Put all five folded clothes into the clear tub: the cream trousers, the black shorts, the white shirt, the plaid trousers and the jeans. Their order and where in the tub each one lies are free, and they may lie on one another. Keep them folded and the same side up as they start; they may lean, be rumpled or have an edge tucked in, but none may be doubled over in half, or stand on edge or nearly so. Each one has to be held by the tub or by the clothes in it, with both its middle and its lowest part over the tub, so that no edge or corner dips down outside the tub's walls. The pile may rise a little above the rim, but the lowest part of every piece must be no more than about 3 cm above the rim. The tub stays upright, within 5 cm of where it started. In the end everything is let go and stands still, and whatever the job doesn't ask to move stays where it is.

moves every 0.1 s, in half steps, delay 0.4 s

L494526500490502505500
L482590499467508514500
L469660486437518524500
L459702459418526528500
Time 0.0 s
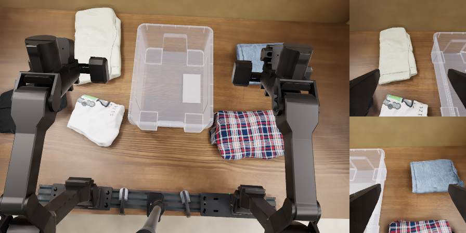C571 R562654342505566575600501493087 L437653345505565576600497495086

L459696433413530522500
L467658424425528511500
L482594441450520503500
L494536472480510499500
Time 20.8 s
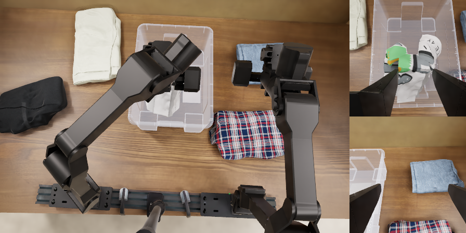C571 R562654342505566575600501493086 L493659334505588548600497495039

L500530498494498502500
L500534498
L500530498496500500500
L500530498496500500500
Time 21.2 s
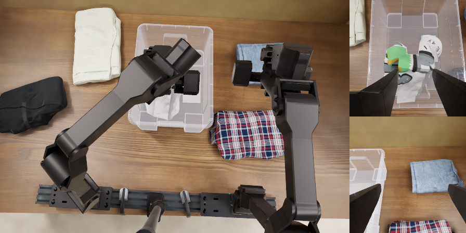C571 R562654342505566575600501493086 L493664334504589546600498495039

L500528498496500500500
L498524498
L500524498496500502500
L500526500
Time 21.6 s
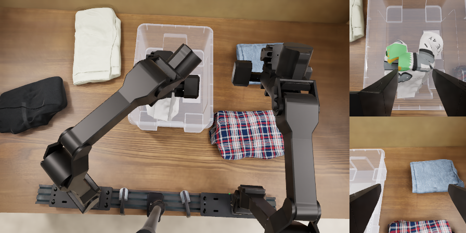C571 R562654342505566575600501493086 L493670333503590543600499496039

L500528498496500500500
L498532498494498502500
L500532496494500502500
L500530498
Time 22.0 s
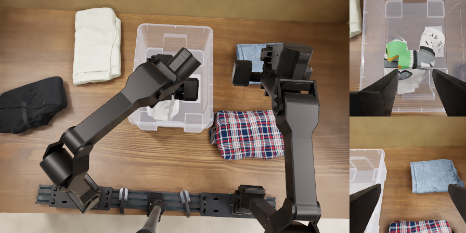C571 R562654342505566575600501493086 L493675333502591541600499496039

L500532498496500502500
L500524498
L500524500496500500500
L500526504494500500500
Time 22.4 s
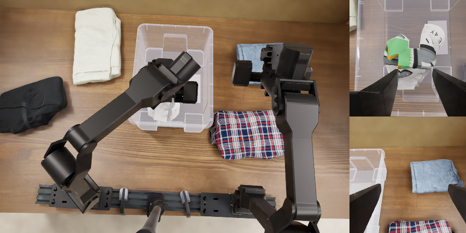C571 R562654342505566575600501493086 L493681333501592538600500497039

L500530506494500502500
L499530508494498502500
L501530508
L500532506494500502500
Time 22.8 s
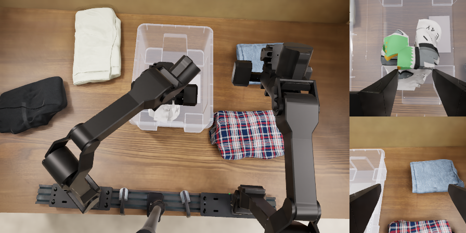C571 R562654342505566575600501493086 L493686333500593536600501497039

L498532506494500502500
L498522504
L501516512496500502500
L501516518
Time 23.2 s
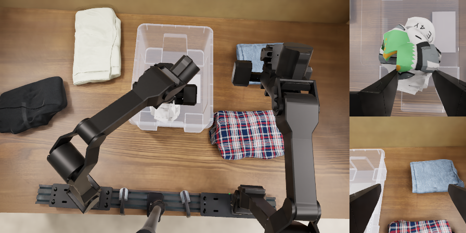C571 R562654342505566575600501493086 L493692334499594533600502498039

L502516524
L500518524496500500500
L500516526494500500500
L502516526494500502500
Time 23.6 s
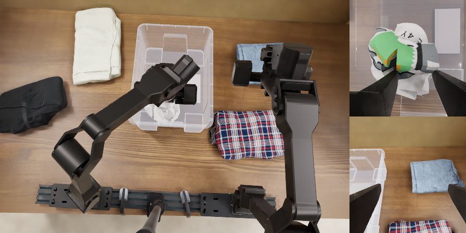C571 R562654342505566575600501493086 L493695336498595531600503498039

L502516524
L501514516
L499514516496500502500
L499516522
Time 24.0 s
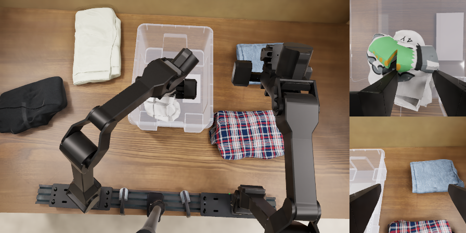C571 R562654342505566575600501493086 L493698342497596529600503498039

L502516526498500502500
L502516524
L502514526500500504500
L500514526
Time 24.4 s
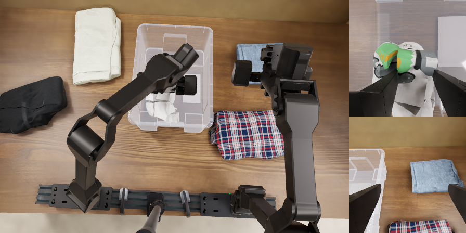C571 R562654342505566575600501493086 L494701346496596527600504498039

L500514526498498504500
L499510518
L499514518
L501518522502500504500
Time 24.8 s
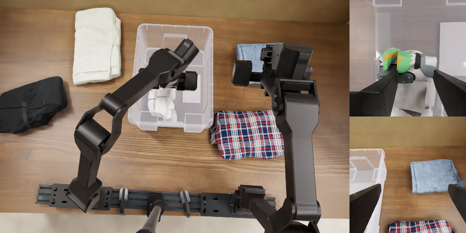C571 R562654342505566575600501493086 L494704351494596527600507498039

L500520524502498506500
L500518524
L500516526502498504500
L500518524502498506500
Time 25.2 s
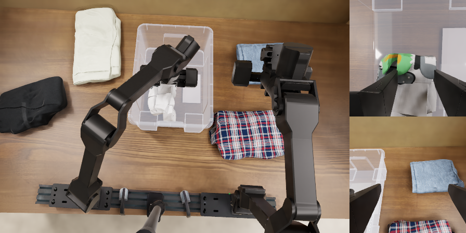C571 R562654342505566575600501493086 L494706355493596526600508499039

L500518524502498506500
L499514518
L499514518502498502500
L499516522502498504500
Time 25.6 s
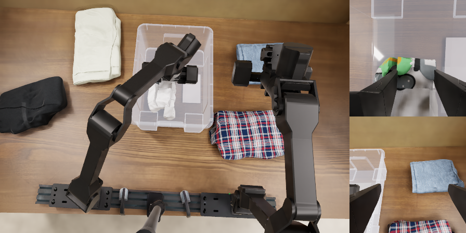C571 R562654342505566575600501493086 L495710360489595528599511500039

L502522524502498506500
L502520524
L497520522500498504500
L500520524500498506500
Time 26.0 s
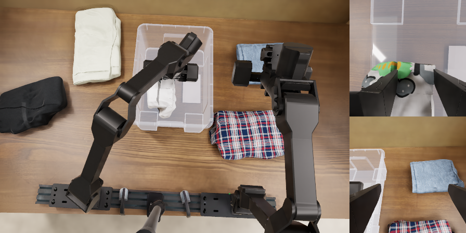C571 R562654342505566575600501493086 L495713365486595529599514502039

L500520524502498506500
L499516516
L498510506500498502526
L498506502500500502526
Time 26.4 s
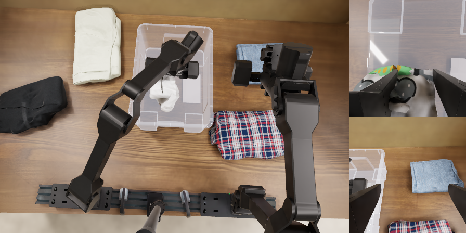C571 R562654342505566575600501493086 L495716369484594531599516503039

L498502500500500500517
L498504498
hold
hold
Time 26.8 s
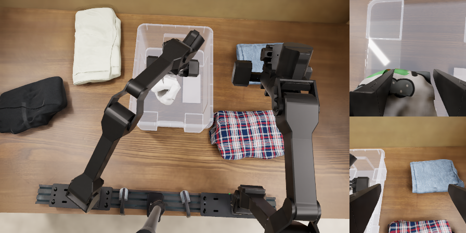C571 R562654342505566575600501493086 L495719372481593532598518504057

hold
hold
L502488498
L502476494502500500500
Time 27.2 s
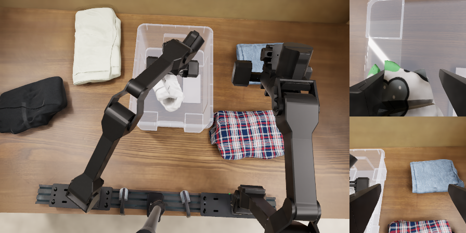C571 R562654342505566575600501493086 L495719371481593531598519504064

L504468494504500498500
L504470494
L504474494504500498500
L502480496
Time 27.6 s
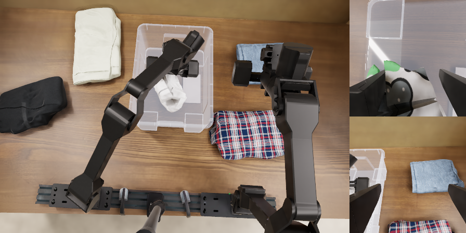C571 R562654342505566575600501493086 L495718371481593531598519504064

L502480496504498498500
L502476498504498498500
L502470498504500496500
L504468496506500496500
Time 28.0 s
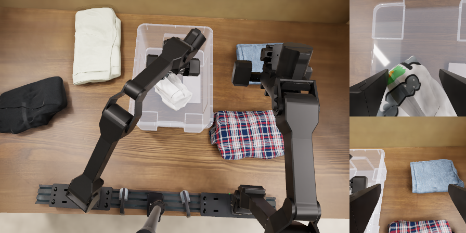C571 R562654342505566575600501493086 L496712370482593533598517504064

L504470496506500496500
L502476496
L502474496504500498500
L502470498506500496500
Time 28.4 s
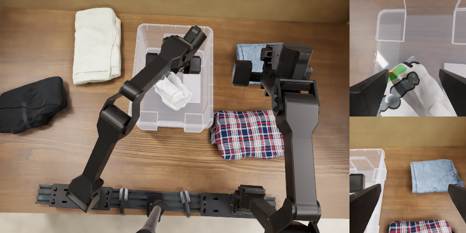C571 R562654342505566575600501493086 L496707370484592536599515505064

L502470498506500496500
L500468500508500495500
L502470498508500495500
L500470498506500496500
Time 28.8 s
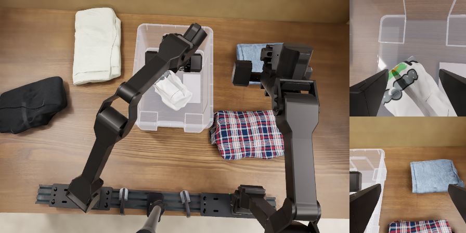C571 R562654342505566575600501493086 L497702369486591539599513505064

L500478500
L500478500504500498500
L502474498506498496500
L502470498508500495500
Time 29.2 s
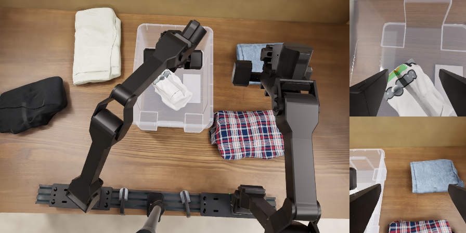C571 R562654342505566575600501493086 L497696369489590543599509505064

L502468498508500495500
L502470498506500496500
L502470500506500496500
L500478500
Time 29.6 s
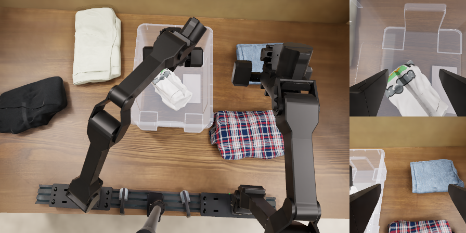C571 R562654342505566575600501493086 L497691369491589546600507506064

L500490500
hold
hold
hold
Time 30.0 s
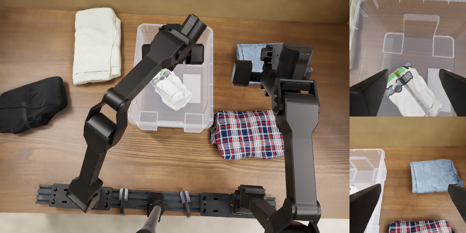C571 R562654342505566575600501493086 L498685368494587550600503506064

L494500500
L476500504
L453500511500498498500
L429502515500498496500
L411504512
L396506507500500496500
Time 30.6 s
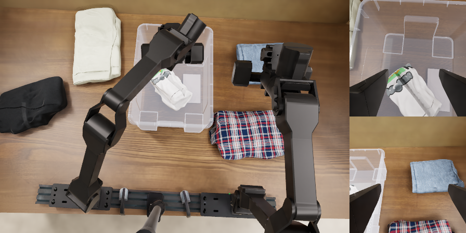C571 R562654342505566575600501493086 L497685368494587550600503506064

L386510500502500494500
L383512492502500494500
L387514482504500496500
L392518473
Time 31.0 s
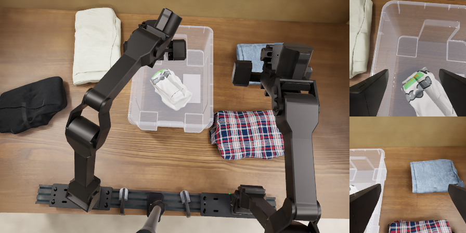C571 R562654342505566575600501493086 L479685371496587549600501507064

L402518469506502498500
L416518468506502498500
L432514470506500498500
L452514475504500500500
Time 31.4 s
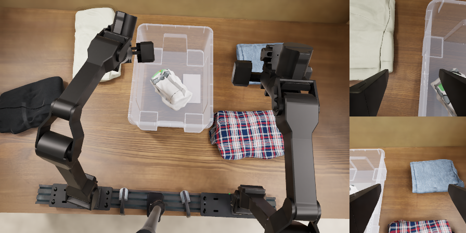C571 R562654342505566575600501493086 L459687369499586551600497508064

L473510484
L490502495
hold
hold
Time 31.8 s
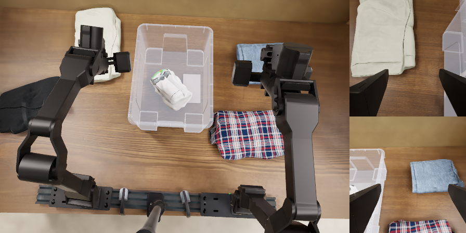C571 R562654342505566575600501493086 L443690363501584554600495507064

hold
hold
L490508503
L463532511504498500500
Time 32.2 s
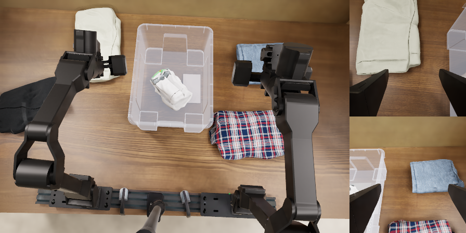C571 R562654342505566575600501493086 L440691361501584555600495507064

L433556517506498500500
L415568516508496501500
L418562507508496501500
L442544502506498502500
L476520500
L496506498
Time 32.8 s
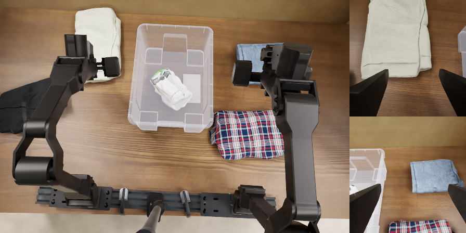C571 R562654342505566575600501493086 L431698364500582557600494508064

hold
hold
hold
hold
